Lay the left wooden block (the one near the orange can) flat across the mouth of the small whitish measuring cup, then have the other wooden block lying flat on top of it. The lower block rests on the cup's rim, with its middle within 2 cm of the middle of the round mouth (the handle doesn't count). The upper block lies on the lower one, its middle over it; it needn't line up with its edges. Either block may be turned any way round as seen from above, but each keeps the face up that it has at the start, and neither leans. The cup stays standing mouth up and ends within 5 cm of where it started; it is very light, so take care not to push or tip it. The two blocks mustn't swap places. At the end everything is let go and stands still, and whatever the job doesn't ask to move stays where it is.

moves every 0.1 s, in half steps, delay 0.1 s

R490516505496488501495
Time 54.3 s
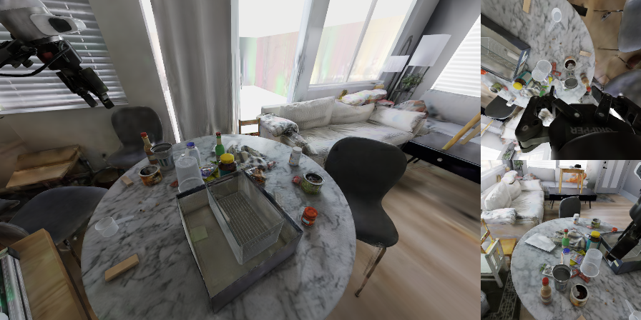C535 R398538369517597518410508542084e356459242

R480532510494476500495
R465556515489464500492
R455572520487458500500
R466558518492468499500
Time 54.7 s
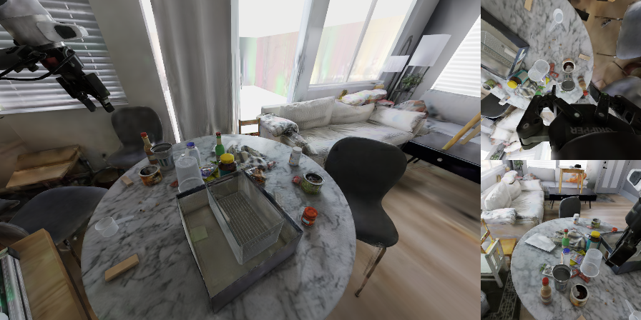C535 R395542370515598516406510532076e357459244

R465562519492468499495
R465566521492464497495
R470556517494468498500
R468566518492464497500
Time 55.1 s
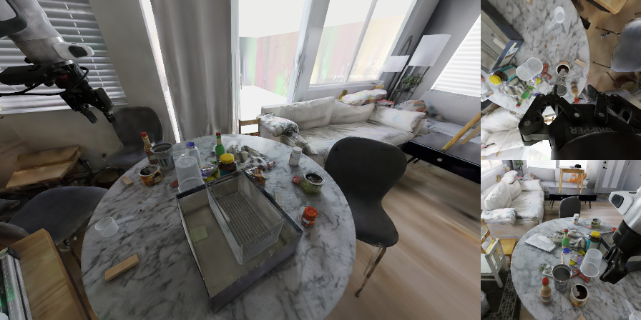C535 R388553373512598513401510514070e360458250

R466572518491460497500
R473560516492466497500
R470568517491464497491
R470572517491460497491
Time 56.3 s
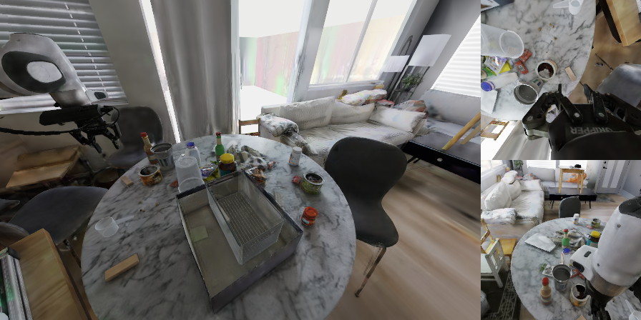C535 R375582377509600503407509463053e367460270

R482574521492460499500
R484562520494464500500
R485572518492464499500
R487576519492462499500
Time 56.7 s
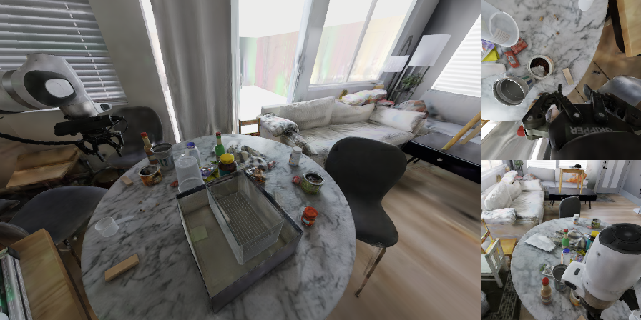C535 R373592377509600499415507448053e369462278

R489564517494466500500
R492562516494468500500
R496556516494472500500
R497550514496474499500
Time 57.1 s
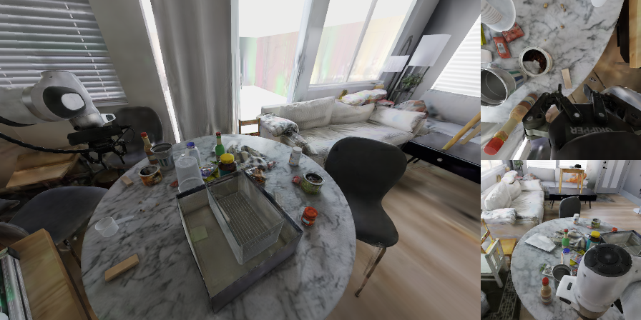C535 R371603378509599496424504435053e372465287

R497544514496476499500
R497530514498482499500
R500522513498484499500
R502518513500484500500
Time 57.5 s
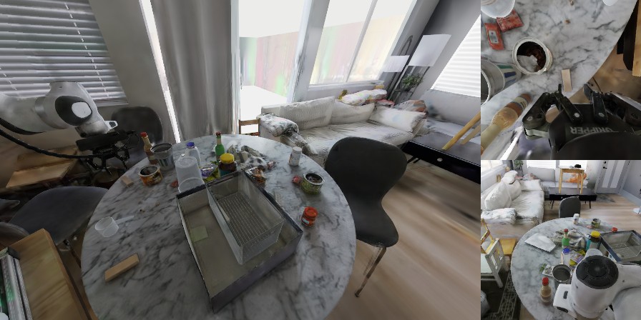C535 R371609378510599494431502428053e374468292

R502516511498482499500
R503518510498482499500
R503520510498484499500
R505520508498484499500
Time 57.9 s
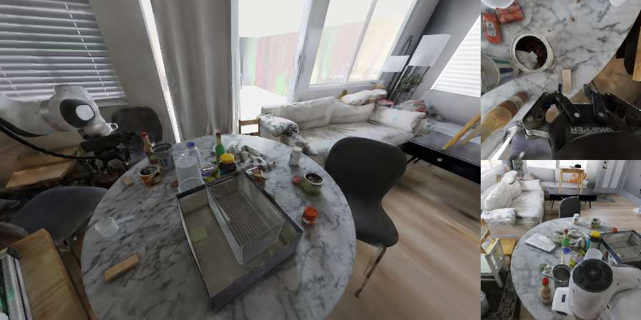C535 R371612378510599492436501423053e375470294

R505516508500486500500
R505508510501490498500
R505504510503494499500
R505500510
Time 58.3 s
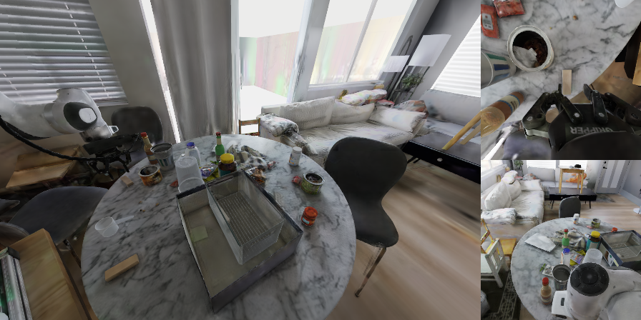C535 R371614378511599491439500420053e375471296

R505498510
R505498510
R505498508
R505500504
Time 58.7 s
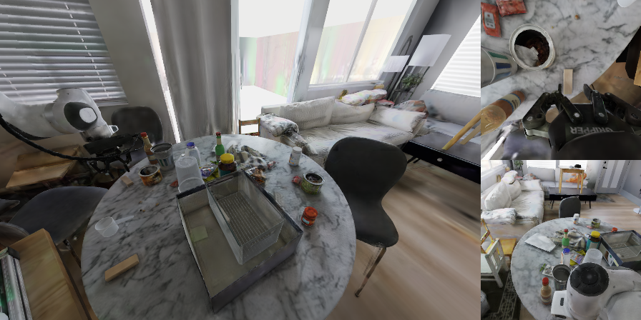C535 R371614379511599493440501420053e375471296

hold
hold
hold
hold
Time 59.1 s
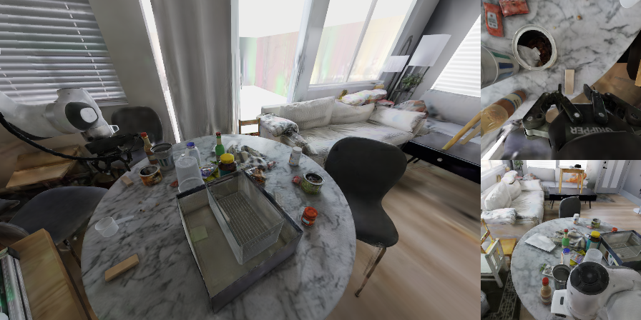C535 R371614379511599493441501419053e375471297

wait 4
R504518501
R508538501
R510548502
R508552503
R503542503
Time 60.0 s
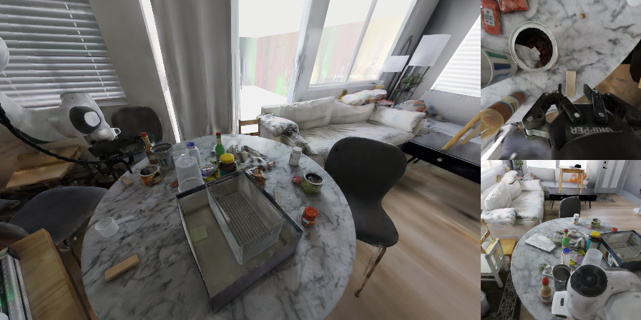C535 R373618379511599493442501419053e376472299

R500530506
R498516506
R498508506
R498504506
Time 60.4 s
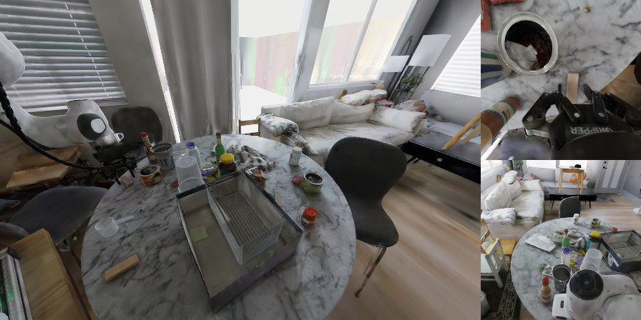C535 R373623379511599493443500418053e377475302

R498502506
R499502504
hold
hold
hold
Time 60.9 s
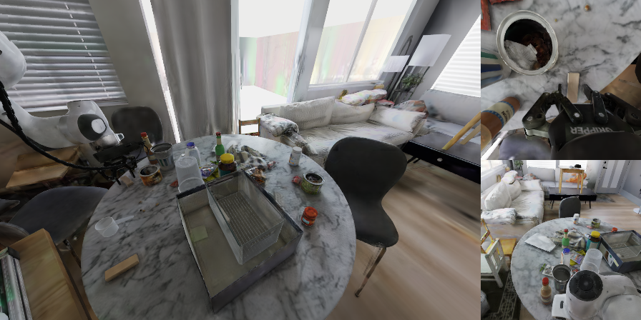C535 R373624379511599493442500419053e377475302

R499500502500502500460
R499498502500500500460
R500498500500500500460
R500498500500500500460
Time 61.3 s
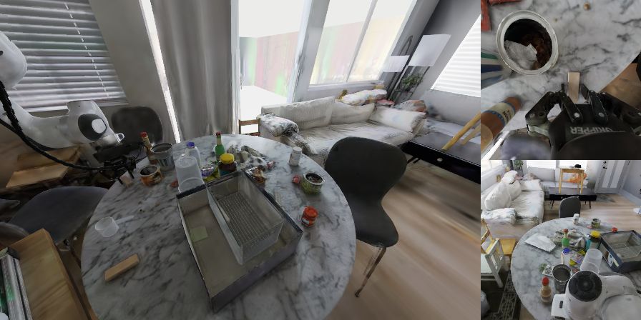C535 R373624380511599493441501419035e377475302

R501498498500500500471
R501498498500500500476
R501480496500504500476
R503462492500508500476
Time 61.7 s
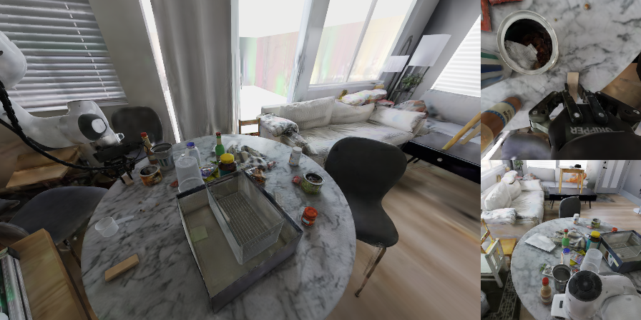C535 R373624380511599493441501419024e377475302

R508440477498520499490
R512422460498530499490
R521410429497540501490
R526408403497544501490
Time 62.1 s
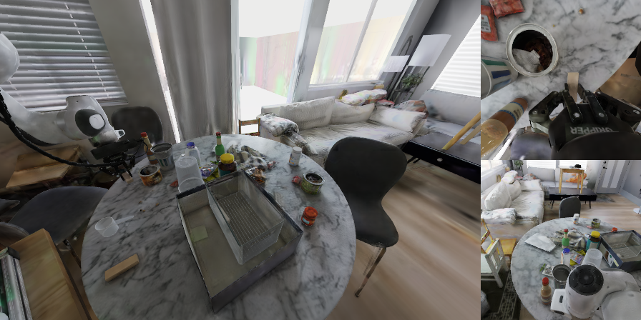C535 R375617380510599493432502427024e376472297

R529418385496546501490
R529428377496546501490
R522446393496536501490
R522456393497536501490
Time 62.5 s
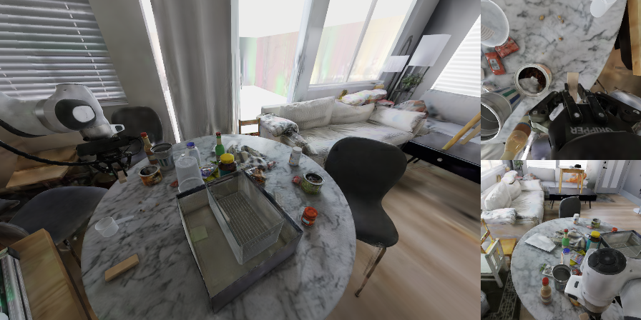C535 R379609369508599491419502442024e374466287

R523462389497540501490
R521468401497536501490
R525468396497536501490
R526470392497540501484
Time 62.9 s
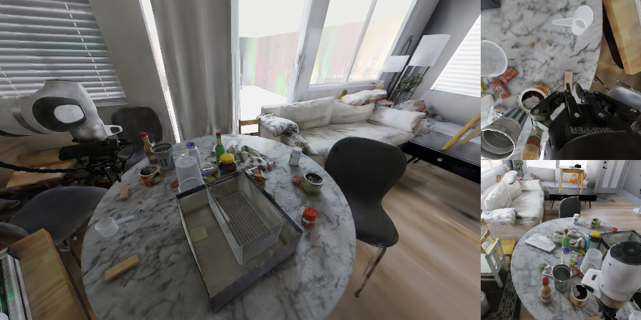C535 R383605357506599489409501459008e371461276

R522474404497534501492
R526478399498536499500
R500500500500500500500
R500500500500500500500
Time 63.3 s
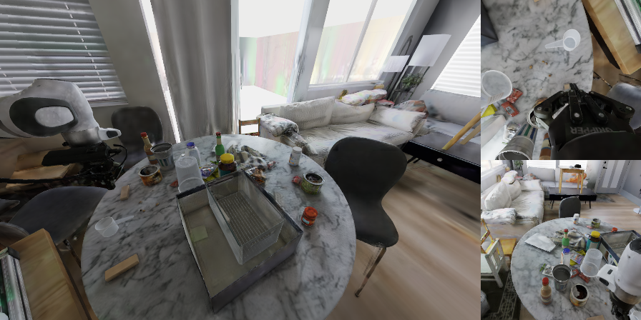C535 R387604348505599488404501472000e369460269

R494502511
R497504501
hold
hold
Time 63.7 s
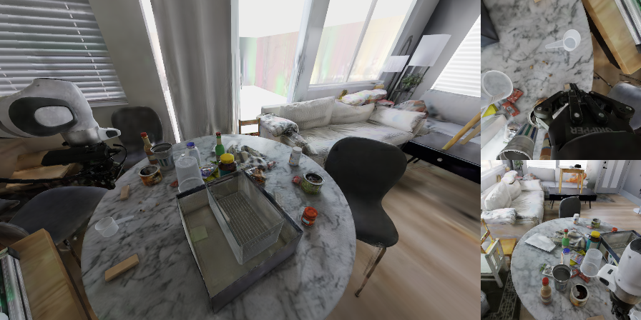C535 R387604348505599488404502471000e369460269

hold
hold
R493504519499494502529
R488508538499488502529
R483520553499484502540
